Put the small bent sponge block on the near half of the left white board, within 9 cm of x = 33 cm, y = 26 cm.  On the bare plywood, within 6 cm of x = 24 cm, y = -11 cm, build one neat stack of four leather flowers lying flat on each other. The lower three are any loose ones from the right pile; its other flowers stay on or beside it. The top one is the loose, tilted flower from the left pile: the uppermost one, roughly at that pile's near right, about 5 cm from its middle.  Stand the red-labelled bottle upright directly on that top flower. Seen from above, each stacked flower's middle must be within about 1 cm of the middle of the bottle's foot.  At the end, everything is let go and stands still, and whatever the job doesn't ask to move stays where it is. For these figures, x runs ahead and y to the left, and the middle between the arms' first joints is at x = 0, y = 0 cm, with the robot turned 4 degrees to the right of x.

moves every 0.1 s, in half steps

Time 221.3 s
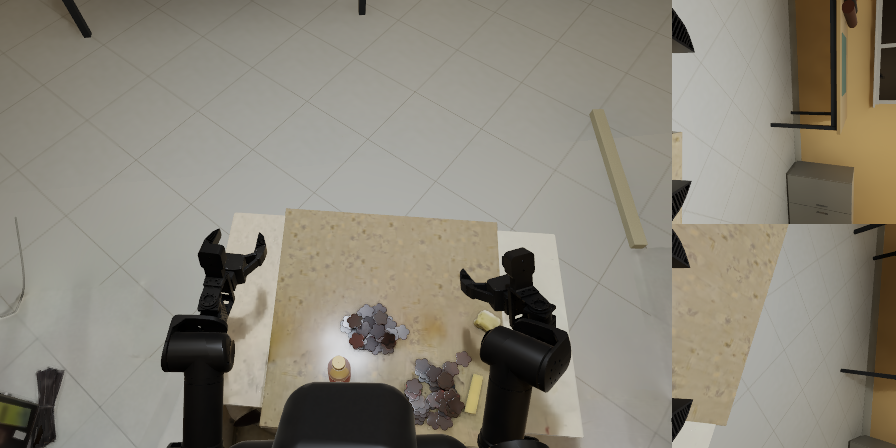C561 R578753366476558578596500530094e569750250 L438752389511526596599499488095e432751247

R498522480495486490494
R496544460490472483494
R499560446488474481489
R499562446488480485491e550484435
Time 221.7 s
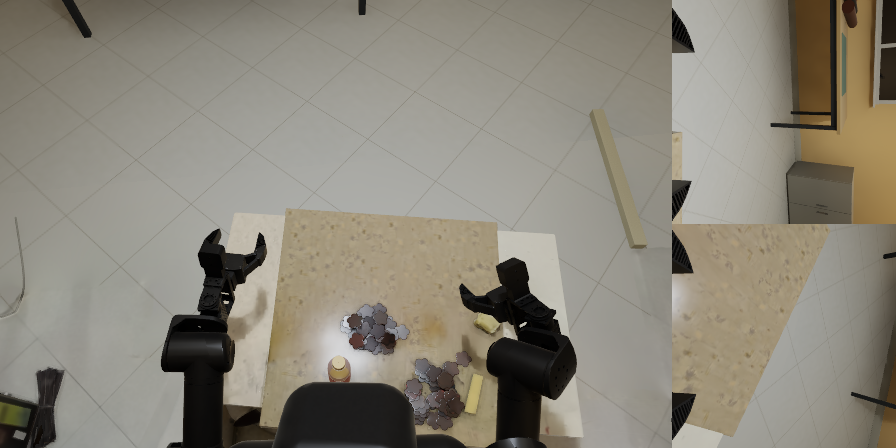C561 R577761359470564571589492544087e577748242 L438752389511526596599499488095e432751247

R494560444491480487494e550480435
R500540462493486489500
R498540462493486489494
R496548456493480487494
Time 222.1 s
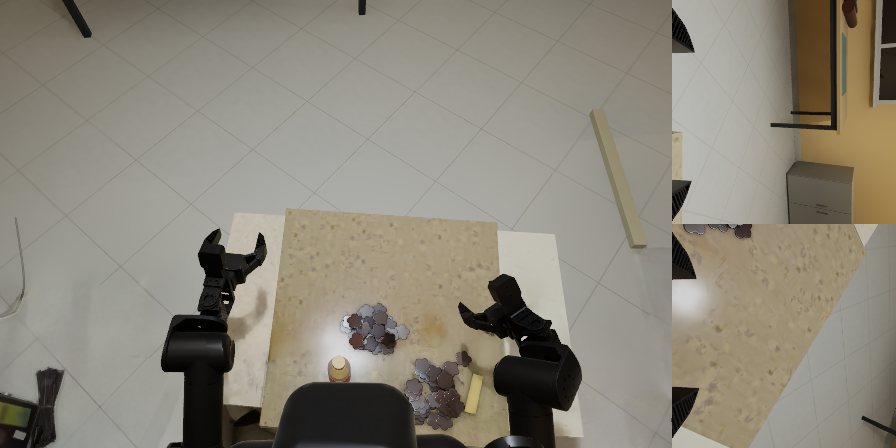C561 R576770351468570564582487555081e584745232 L438752389511526596599499488095e432751247

R495560446491478487495
R497558446488476485492e542472458
R498558444488474481494e551468465
R500542460490480485495
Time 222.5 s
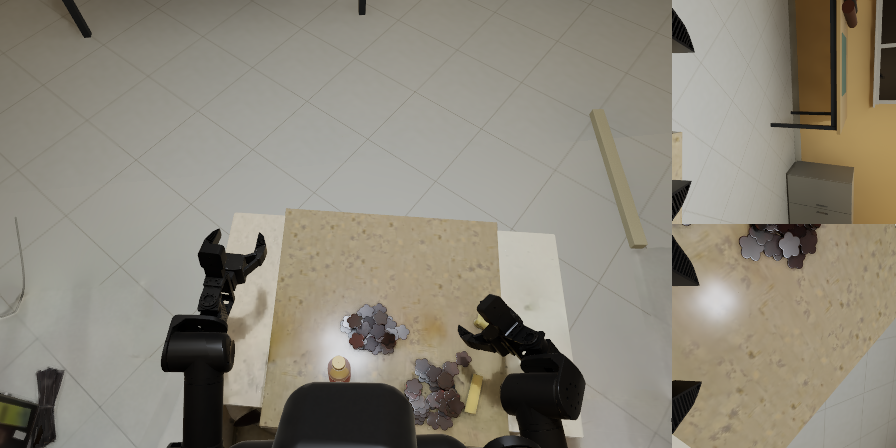C561 R575780341466577554570482569074e592739225 L438752389511526596599499488095e432751247

R496544460489478487492
R496546458488472481493
R497552452486468477489
R496548456486466479492
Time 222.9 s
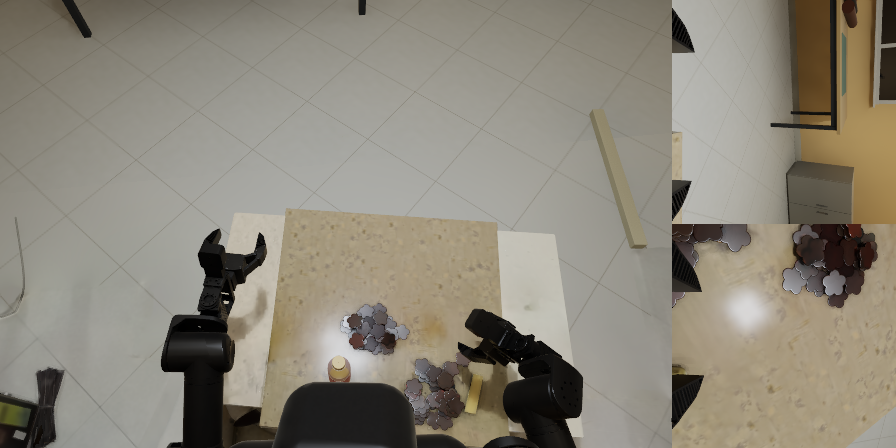C561 R574789333468585541552480583065e600734224 L438752389511526596599499488095e432751247

R498544462486466479489
R499540466486468479492
R497534470488468479489
R498530476488468479492
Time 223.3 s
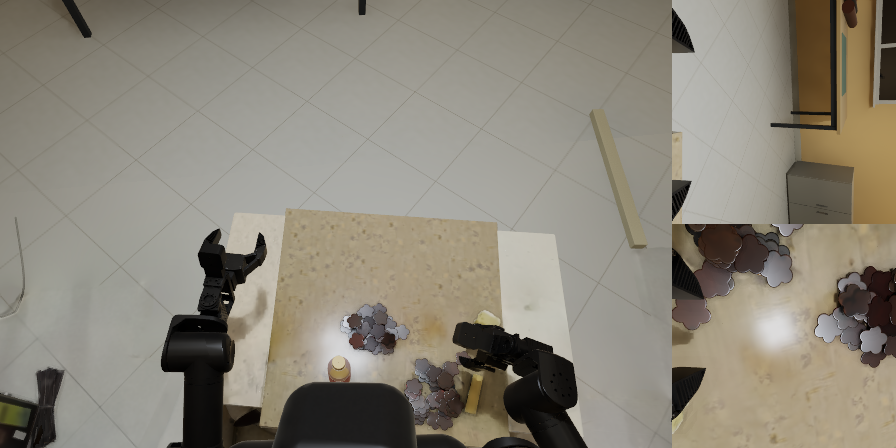C561 R574796327474593526529482594054e608729228 L438752389511526596599499488095e432751247

R498528480488466477492
R498524484488466479495
R497514492493480489500
R499512494493482487500
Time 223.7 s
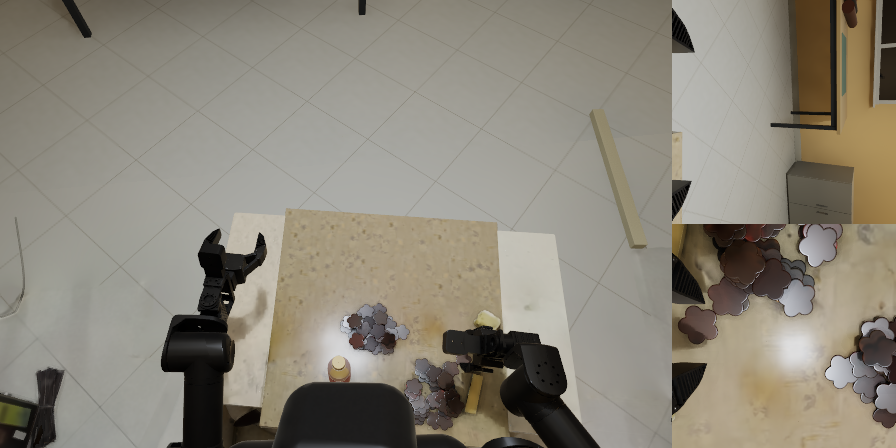C561 R574800324482597515508487599048e613726235 L438752389511526596599499488095e432751247

R501514492490476483500
R500512496493480489500
R500510496495482488500
R501512494492478485500
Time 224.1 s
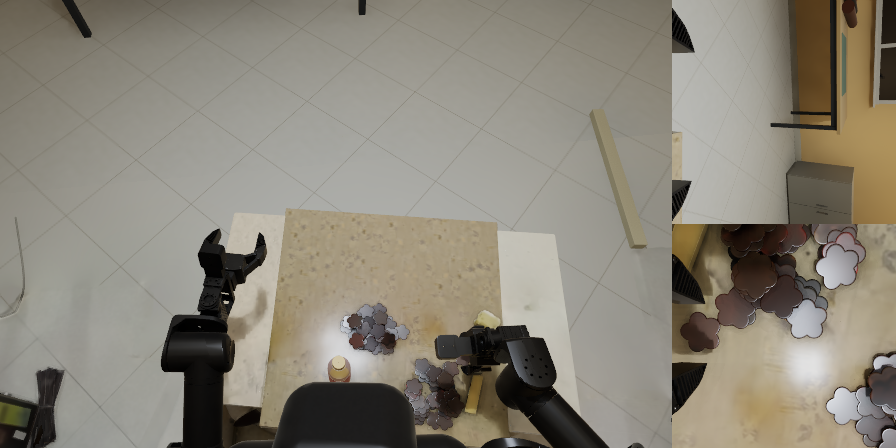C561 R574803322490599507492492599048e615724241 L438752389511526596599499488095e432751247

R500510496493478487500
R502512500493478487500
R502512500490478485500
R500508500493484489500
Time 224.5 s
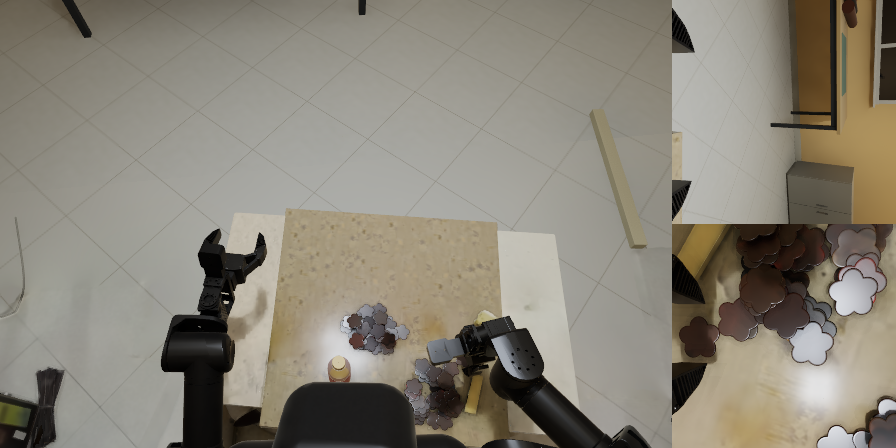C561 R574805322499600500477499597048e615724247 L438752389511526596599499488095e432751247

R500502502498494496500
hold
hold
hold
R502506502
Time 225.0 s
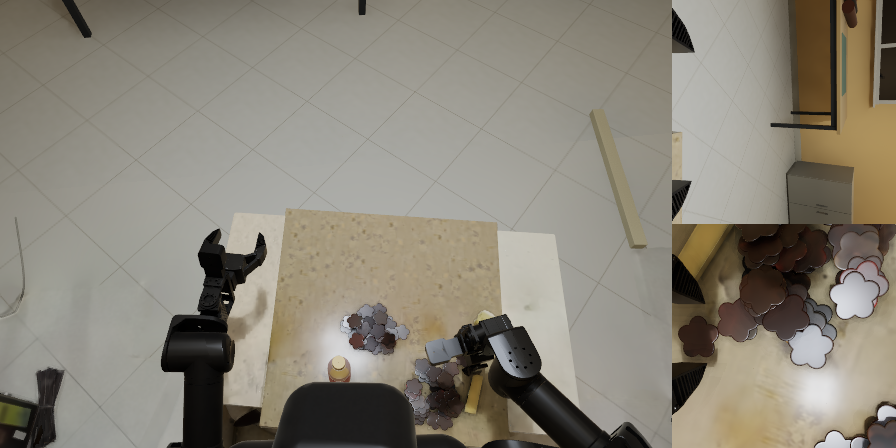C561 R574805322500600500476500597048e614725248 L438752389511526596599499488095e432751247

R504510504
R502512504
R502512502
R502514502
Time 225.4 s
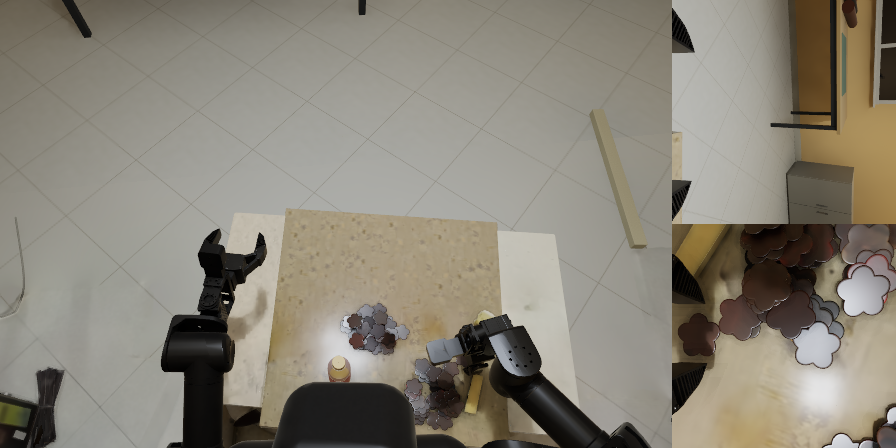C561 R575807322500600500476500597048e614725248 L438752389511526596599499488095e432751247

R502514502500498500500
R500512502
R500512502
R500510500
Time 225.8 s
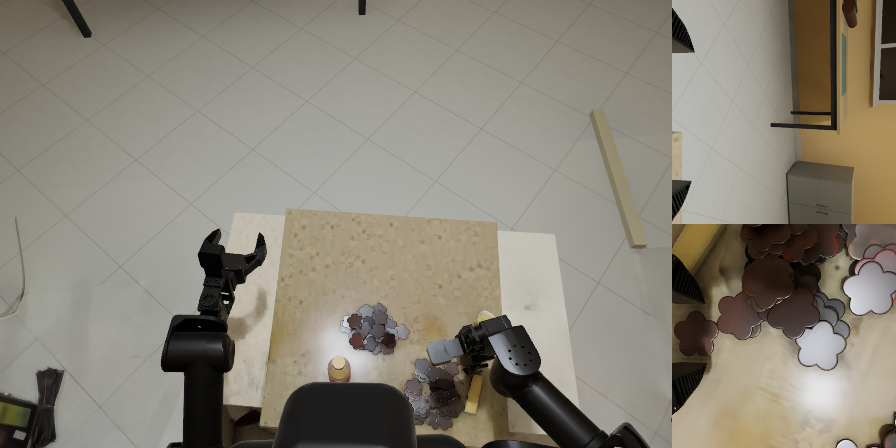C561 R576810323500600500475500597048e614725249 L438752389511526596599499488095e432751247

R500510500
R500512500
R498512500
R498512500
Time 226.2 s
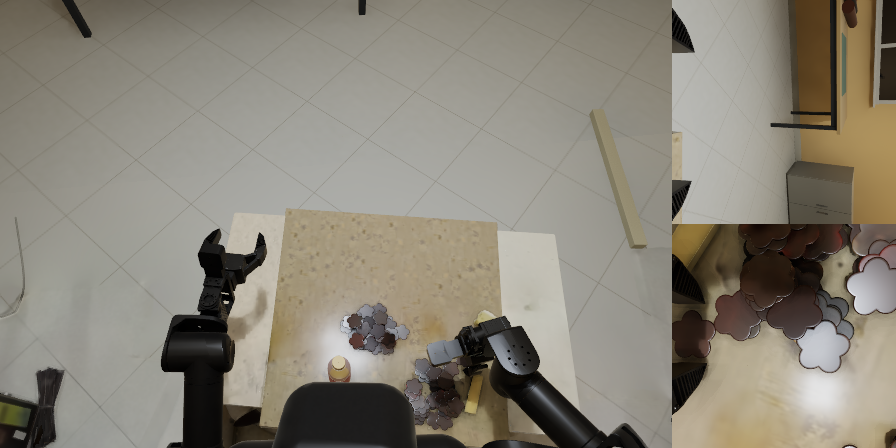C561 R576812323500600500475500597048e613726249 L438752389511526596599499488095e432751247

R498512500
R498512500
R500500500
R500500500
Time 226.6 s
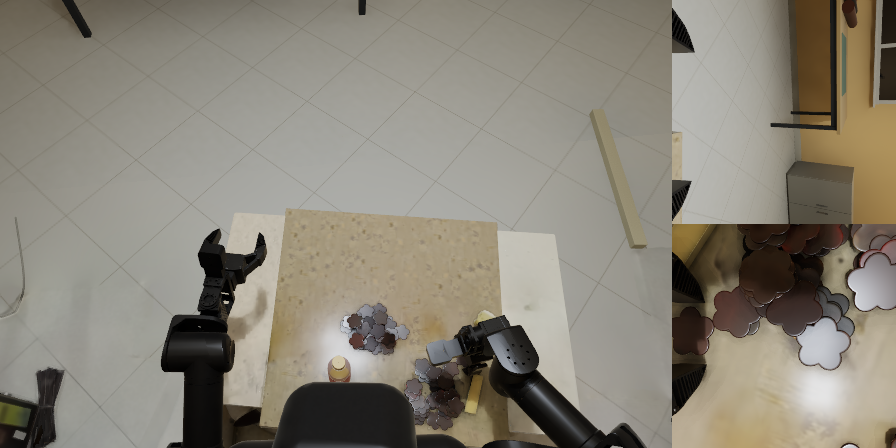C561 R576812323500600500475500597049e613726249 L438752389511526596599499488095e432751247

R500498498
hold
hold
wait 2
R500498498500500500481
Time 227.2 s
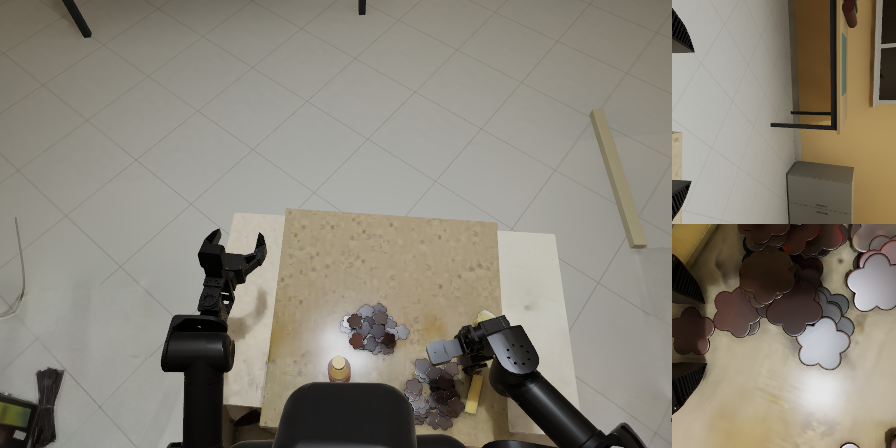C561 R576812323500600500475500597046e613726249 L438752389511526596599499488095e432751247

R500500498500500500481
R500500500500500500485
R500502500500500500490
R500502500500500500490
R500502500500500500490
R500484500
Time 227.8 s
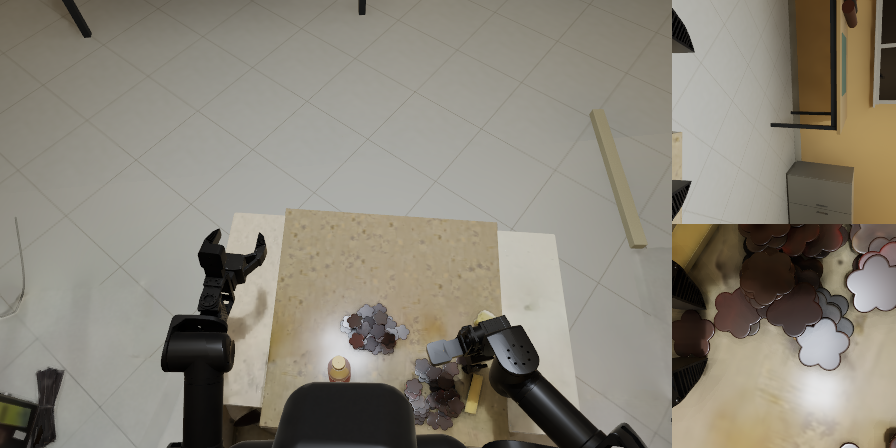C561 R576811323500600500475500597039e613726249 L438752389511526596599499488095e432751247

R500466500
R500472502
R500490502
hold
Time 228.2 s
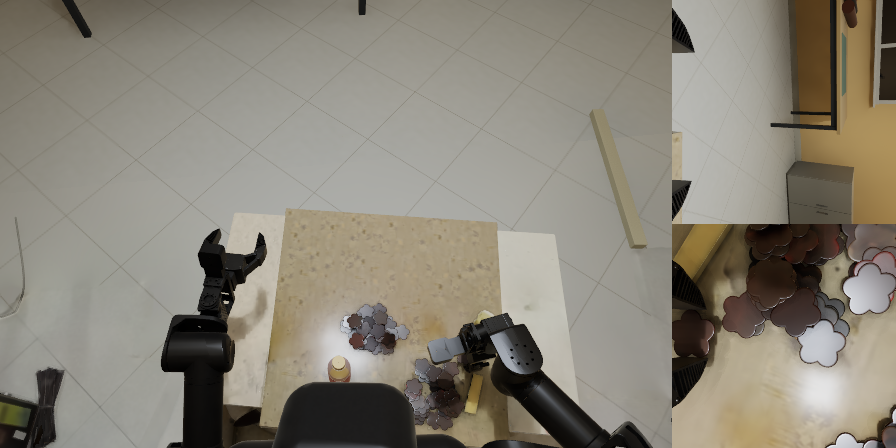C561 R576808323500600500475500597039e614725249 L438752389511526596599499488095e432751247

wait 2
R488474497500492500490
R477452494500486500490
R453456493502484500490
R437472490502486500490
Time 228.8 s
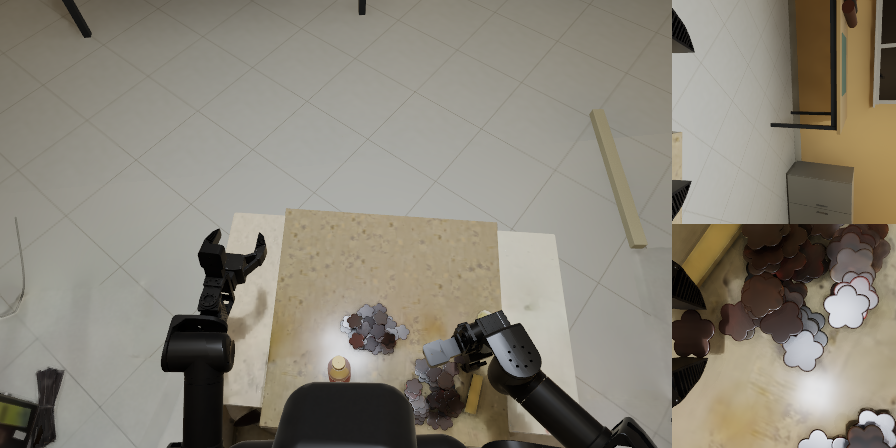C561 R570801321501600500467501594039e615724249 L438752389511526596599499488095e432751247

R424480485500488502490
R453486493500494502490
R451494493502492502490e494504519
R439498490502488500490e488510525
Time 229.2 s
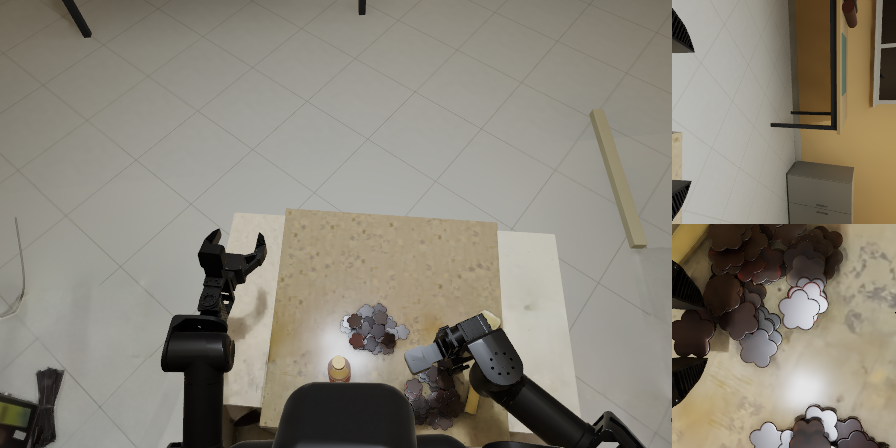C561 R559799319501600500461500592039e612727252 L438752389511526596599499488095e432751247

R434498486500486502490
R433498489500486502490
R431498489500484500490
R447498489500488502490
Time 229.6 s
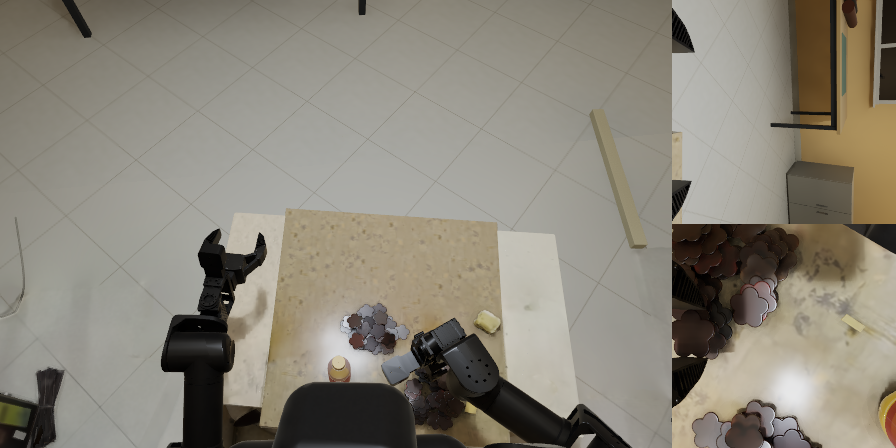C561 R547799316500600499452501588039e607731255 L438752389511526596599499488095e432751247

R453498493502488502490e488504525
R447500491502486500490e485506532
R441502490500482500490
R445506489500482500490
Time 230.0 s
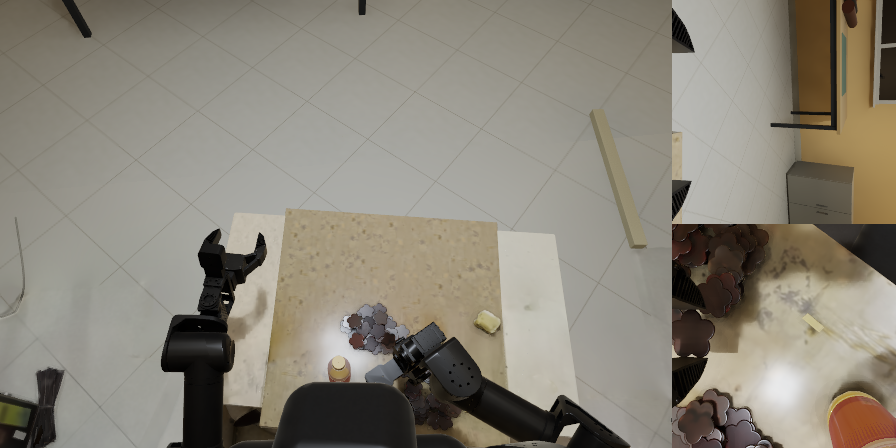C561 R537799313500600500444500583039e604733260 L438752389511526596599499488095e432751247

R457512494502482500490
R461514492500482500490
R469518495500482500490e491498527
R474520497500482500490e495494531
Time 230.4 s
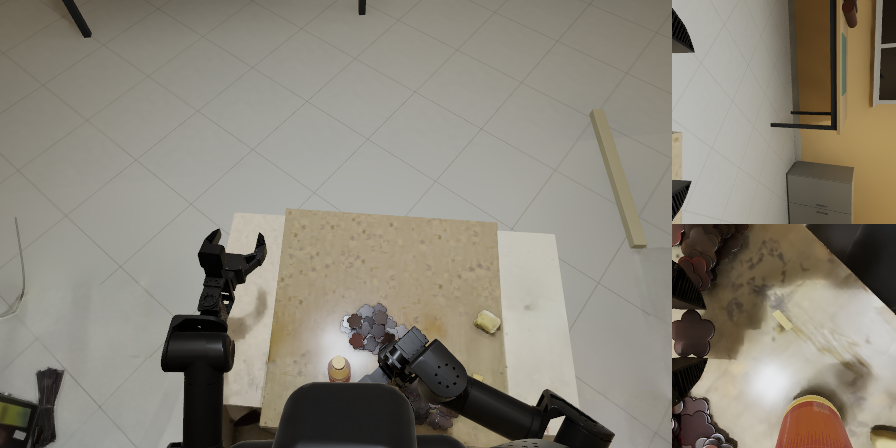C561 R529803311500600500434500575039e600735263 L438752389511526596599499488095e432751247

R484522500502484498490
R486522499502488500490
R490512501500494500490
R494512503
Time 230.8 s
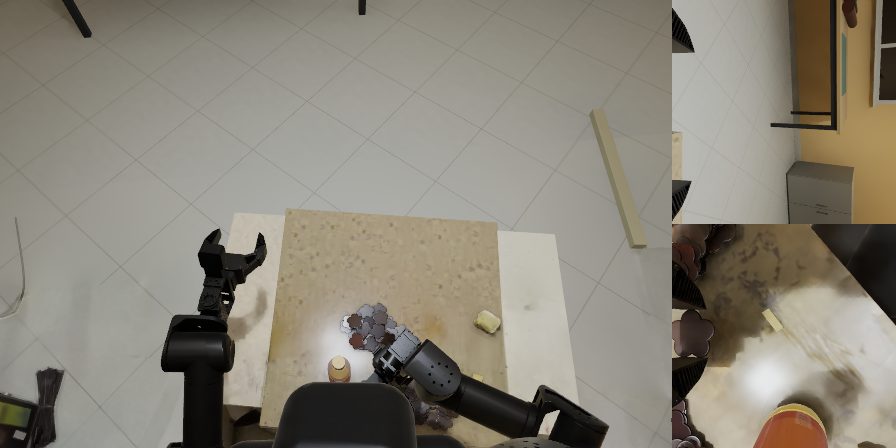C561 R527806311500600500429500570039e599734265 L438752389511526596599499488095e432751247

R494514503
R496512500e501494514
R498510500e504492516
R500510504
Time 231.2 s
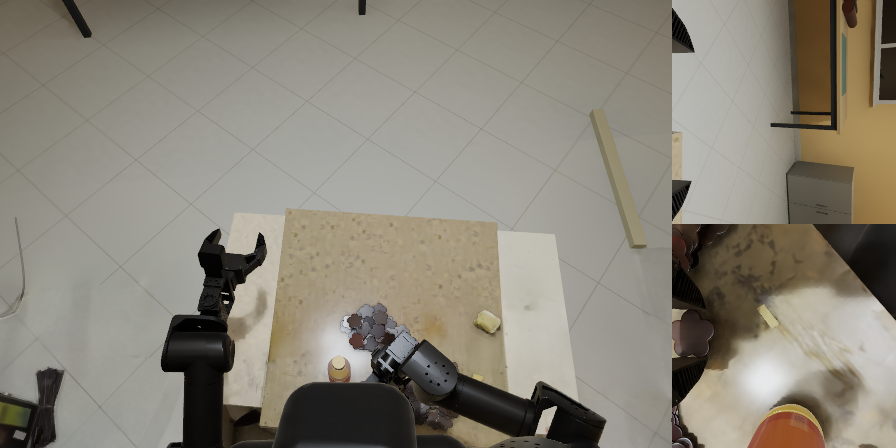C561 R526809311500600500429500570039e599734267 L438752389511526596599499488095e432751247

R500510502
R498510504500500500514
R498512502500500500509
R498508502500498500507
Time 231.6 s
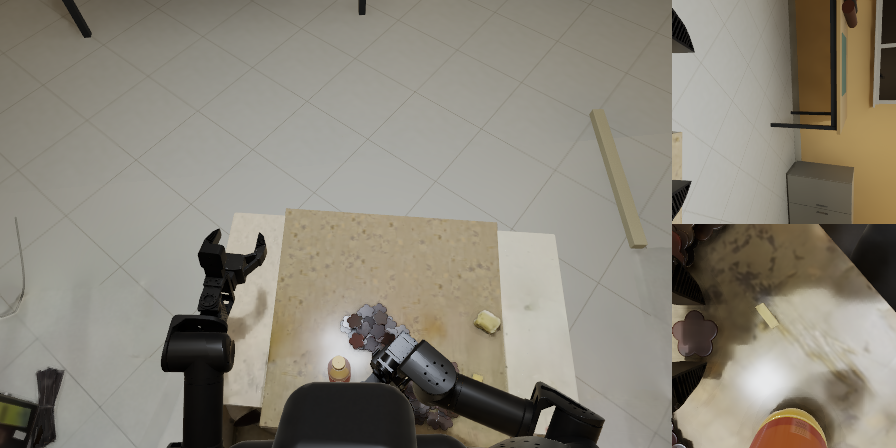C561 R526811311500600499429501570047e599734267 L438752389511526596599499488095e432751247

R498504502
hold
hold
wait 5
R512478499502492502500
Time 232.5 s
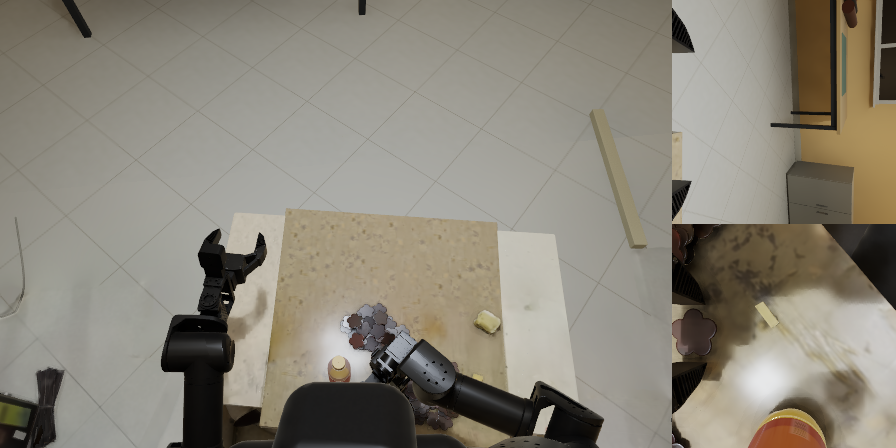C561 R526811311500600499427500569047e600733267 L438752389511526596599499488095e432751247

R526456497504484502500
R550456501508482501500
R562466498506482501500
R550482495504490500500
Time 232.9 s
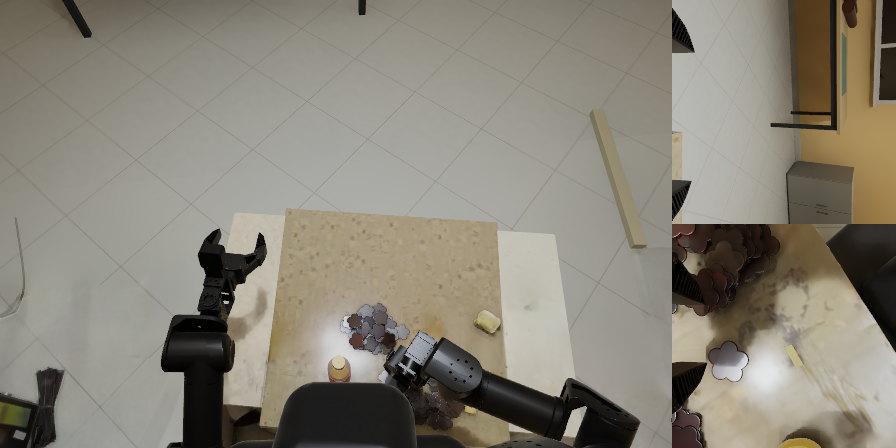C561 R536803311499600503420497560047e610725265 L438752389511526596599499488095e432751247

R546490495504488500500
R553494491504482502500
R564494496504482500500
R558494492504482500500
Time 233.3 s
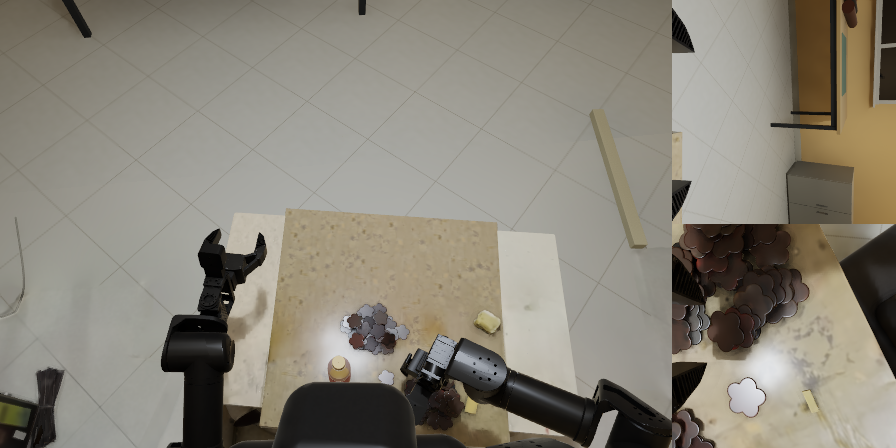C561 R546802310497600506413495549047e618716263 L438752389511526596599499488095e432751247

R550496495504480502500
R546498495504480502500
R542500498506482499500
R540500500506482499500
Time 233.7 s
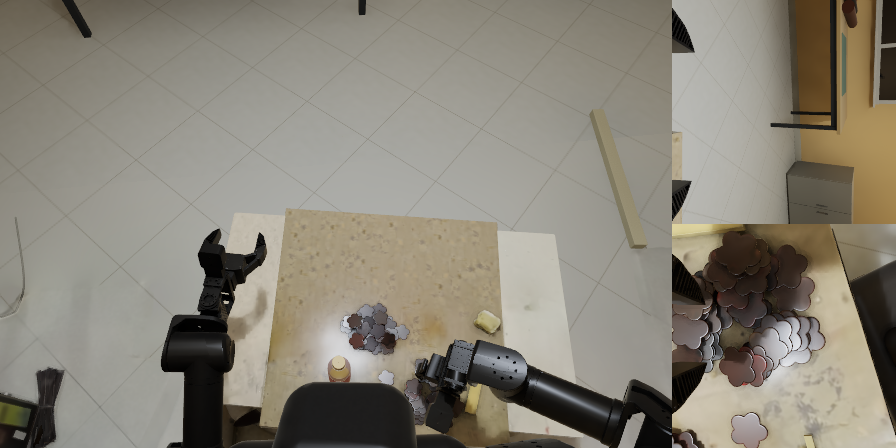C561 R554802308495599509407492536047e624707261 L438752389511526596599499488095e432751247

R534502499504480500500
R534504501504480500500
R520502500504490500500
R518504500504490500500
